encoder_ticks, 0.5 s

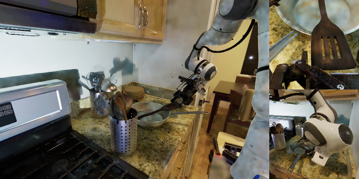R joints -18 15 -30 -135 61 116 33, 412 -227 86, 43 58 -69, 81 -59 0, 88. Camera 120 567 452, 59 -74 -31, -78 -63 2
1838,2217,1709,512,2748,3362,2427,88

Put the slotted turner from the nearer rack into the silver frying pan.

1850,2065,1677,493,2621,3338,2558,88
